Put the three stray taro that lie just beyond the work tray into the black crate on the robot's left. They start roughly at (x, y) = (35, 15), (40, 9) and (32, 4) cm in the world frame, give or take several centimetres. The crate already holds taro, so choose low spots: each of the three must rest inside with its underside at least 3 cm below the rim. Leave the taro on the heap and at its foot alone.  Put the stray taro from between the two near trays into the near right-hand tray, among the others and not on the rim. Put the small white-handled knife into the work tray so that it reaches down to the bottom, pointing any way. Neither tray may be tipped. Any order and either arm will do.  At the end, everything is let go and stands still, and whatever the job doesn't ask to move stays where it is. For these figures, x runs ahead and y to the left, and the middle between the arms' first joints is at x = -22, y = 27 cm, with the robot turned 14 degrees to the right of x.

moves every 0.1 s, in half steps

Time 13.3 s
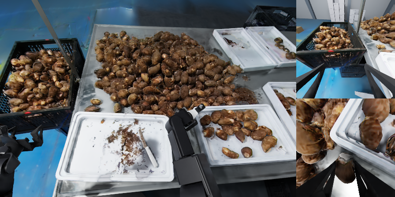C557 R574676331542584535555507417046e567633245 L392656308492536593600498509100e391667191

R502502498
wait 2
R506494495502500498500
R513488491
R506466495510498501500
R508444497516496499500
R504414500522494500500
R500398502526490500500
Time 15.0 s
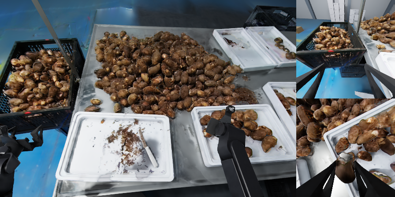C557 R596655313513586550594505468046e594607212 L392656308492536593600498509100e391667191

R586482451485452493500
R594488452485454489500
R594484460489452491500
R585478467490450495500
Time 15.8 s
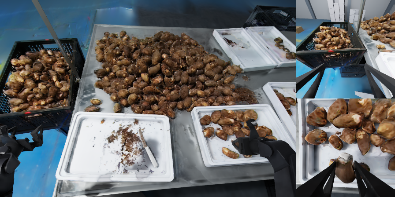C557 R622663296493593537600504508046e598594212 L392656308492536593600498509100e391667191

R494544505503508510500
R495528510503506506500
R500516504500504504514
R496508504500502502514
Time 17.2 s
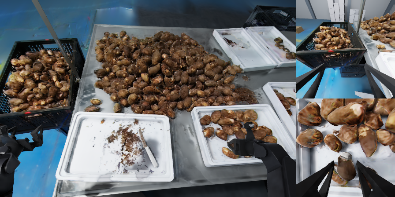C557 R622669297492592538600507504058e596599213 L392656308492536593600498509100e391667191

R496500502
hold
hold
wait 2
R509490491496498496500 L511484517500502500500
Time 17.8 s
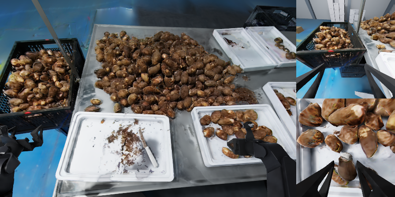C557 R622669297491592538600507504058e597598213 L392656308492537593600498509100e391667193

R517478483495496492500 L519470532498504500500
R519450484495490486500 L555450559488512501500
R523420490498484480500 L586444575476518502500
R505434464492480481500 L612448579464522499500
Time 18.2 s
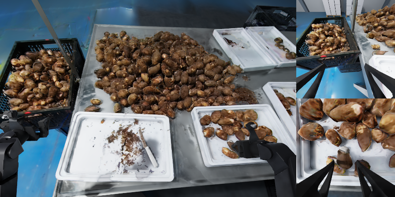C557 R624662293496594535599500511058e598591210 L402649317499552586600500501100e392666209

R485470433481482488500 L619466572450524500500
R483500438479486490500 L574484546470516500500
R488442503506492497500 L550488554471512506500e496458602
R494378552532498501500 L538512553447512514500e476434622
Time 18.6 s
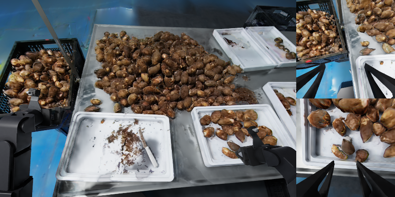C557 R622654286499595530598496517058e599580206 L417647326507575565600500491100e394657235

R501408540526498500500 L587476593453520512500
R495466518514500503500 L607444611467516509500
L615526562440524523500e444258692
L636596529412530519500e550294655
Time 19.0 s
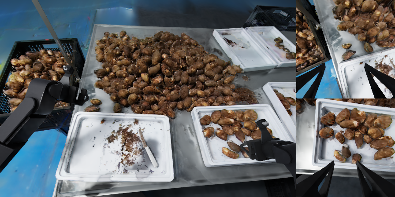C557 R622646290498592539598495517058e599582201 L442642339518592536596492472100e383626268

L574598526430514522500
L527580534448500520500
L498546526473494514500e550448530
L482514519491492507500
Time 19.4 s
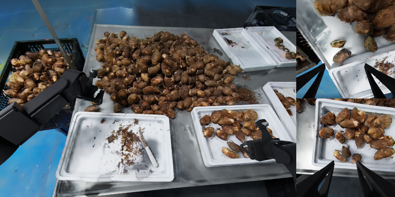C557 R622646290498592539598495517058e599582201 L450655343510599506595493471100e395609280

L491498507
L494498503
L494500503
L494500502
L496498502
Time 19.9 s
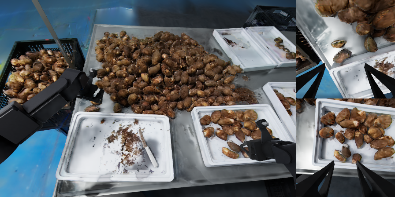C557 R622646290498592539598495517058e599582201 L450655343509599506595493471100e395608280

L496498502
L496498502
L496500502
L496502502
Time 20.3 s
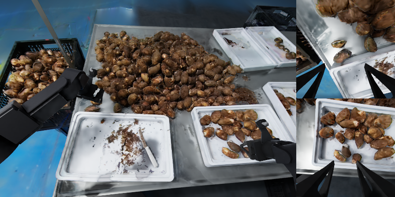C557 R622646290498592539598495517058e599582201 L450655343509599506595493471100e395608280

L496502502
hold
hold
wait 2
L500508498500496498500
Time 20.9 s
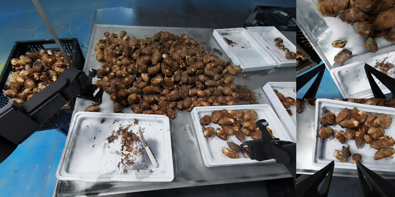C557 R622646290498592539598495517058e599582201 L450655344509599507596493472100e395608280

L502516496498492498500
L498530496497480494500
L498540502499468490500e500508498
L498548504499458486500e502512496
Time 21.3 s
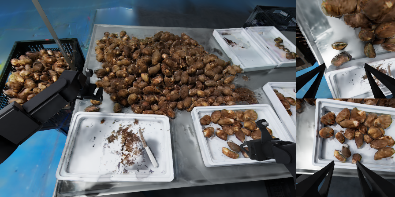C557 R622646290498592539598495517058e599582201 L449658345515598510599486490100e395609280

L485542511501456490500
L493530509499470492500
L508532497496486496500
L514534495494494502500
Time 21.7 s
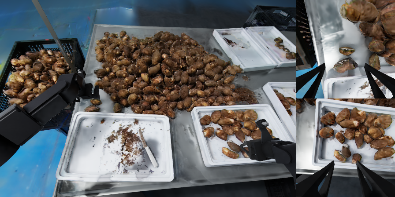C557 R622646290498592539598495517058e599582201 L444663348514598514598484509100e396610279

L527536490492498501500e534494507
L527540488490498505500e539490509
L513540491491500511500
L506534500493498511500
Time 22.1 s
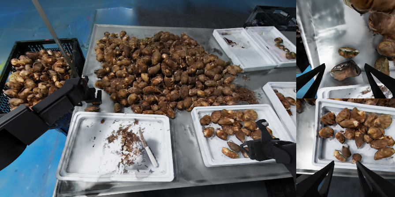C557 R622646290498592539598495517058e599582201 L445672347511599507599488513100e401610280

L502540500493496511500
L506530497493498507500
L512512495
L516500497
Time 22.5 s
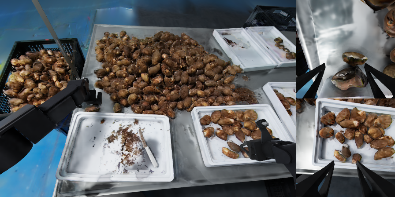C557 R622646290498592539598495517058e599582201 L443677347506600504599493516100e405609281

L520496498
L522496498
L522498496
L518498497
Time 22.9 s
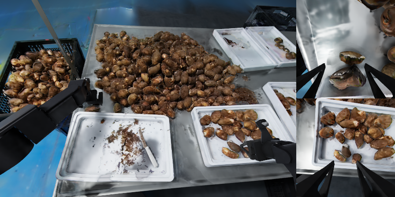C557 R622646290498592539598495517058e599582201 L445676347506600504599493515100e406609281

L510498499
hold
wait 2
L504500494
L507500491496500500500
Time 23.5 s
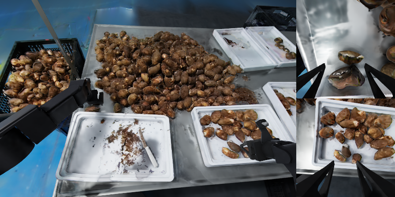C557 R622646290498592539598495517058e599582201 L445676347506600504599493515100e406609281

L507504483490502497500
L506506476486502497500
L506506476486500497500
L506506476486500497500
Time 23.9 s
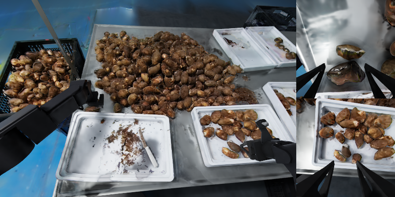C557 R622646290498592539598495517058e599582201 L447676343507600495599493514100e407609281

L505504484492500497500e502488504
L502504494e502488504
L488500503
L490500503
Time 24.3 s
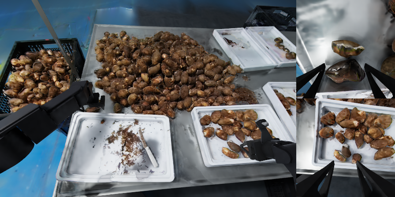C557 R622646290498592539598495517058e599582201 L448677341508599492599493514100e407608281

L492502501
L492502501
L496500500
L496500500
L496502500
L494500500
L496502500
L496502500
hold
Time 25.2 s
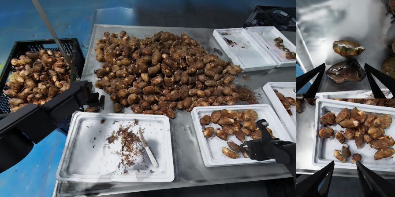C557 R622646290498592539598495517058e599582201 L448677341508599493599493514100e407608281

hold
L498500500498500500495
L498500500498500500495
L500502500500498500492
L502500500500500500492
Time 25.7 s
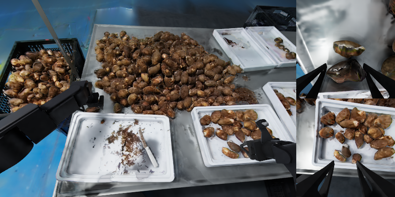C557 R622646290498592539598495517058e599582201 L448677341508599493599493514090e407608281

L502500498500500500492
L502500500500500500492
L502500500500500500495
L500500500500500500495
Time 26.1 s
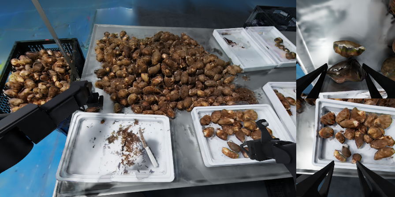C557 R622646290498592539598495517058e599582201 L448677341508599493599493514088e407608281

L502500500500500500506
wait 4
L496492506
L491484511502500498500
L493474517504500494500
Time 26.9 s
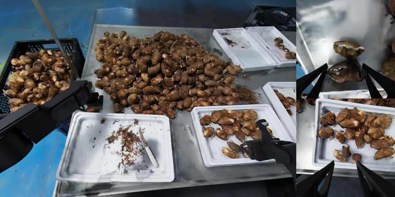C557 R622646290498592539598495517058e599582201 L448676341509599493599492514088e406607281

L498466522505502490500
L486460523507502493500
L482458523507500493500e469470508
L485450515509502491500e453470506
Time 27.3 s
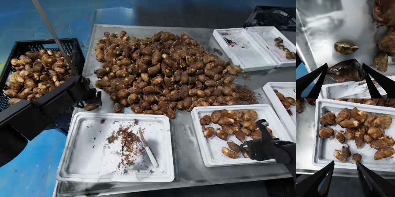C557 R622646290498592539598495517058e599582201 L447671344517598494598484515088e402604282

L481440514514504497500
L489432509515508489500
L495430508515512485500
L463440515519506492500
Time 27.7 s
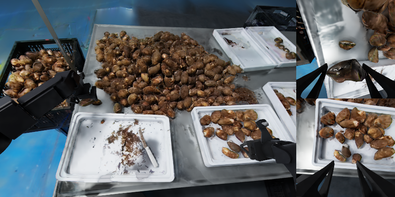C557 R622646290498592539598495517058e599582201 L443661345522598501597478509088e391602281

L430452520520500498500
L391472527524494506500e409482481
L369484533527492510500e408484472
L359492527527494512500
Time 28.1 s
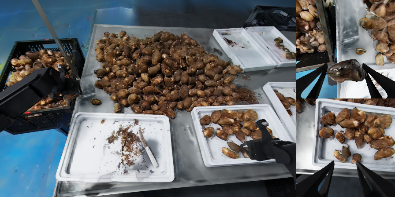C557 R622646290498592539598495517058e599582201 L422657351518597518597480510088e376600277

L362496525529494510500
L368504517531494511500
L370510513531492511500
L371512509531492509500
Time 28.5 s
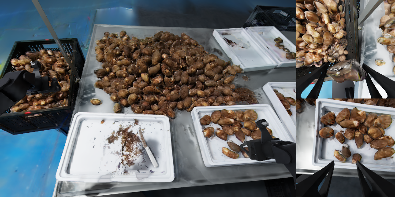C557 R622646290498592539598495517058e599582201 L395657357509591541598485511088e360601269

L368504515533490509500
L398514518531494509500e456534452
L430528518529500508500e477540466
L475562512512498503500
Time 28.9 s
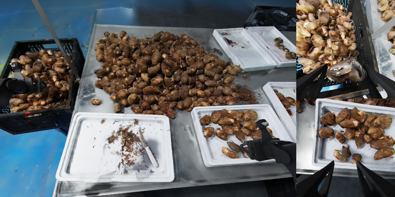C557 R622646290498592539598495517058e599582201 L378659362503579561599488510088e353607261

L490584503494496505500
L490600503485492509500
L498614498481492508500
L489606491483492511500
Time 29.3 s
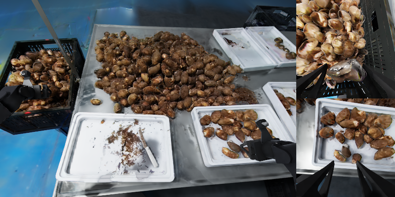C557 R622646290498592539598495517058e599582201 L376676362497584555599493516088e360611265

L475588488487492511500
L477560492489492509500
L486548495489492511500
L502528498493498507514
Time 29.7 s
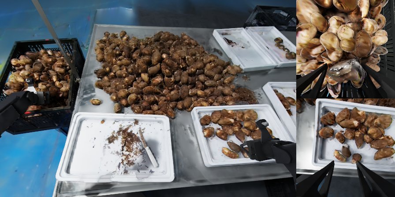C557 R622646290498592539598495517058e599582201 L371689360489587548598500522090e367614268

L510512501498502502513
L506502502500502500509
L504502500
L506500502
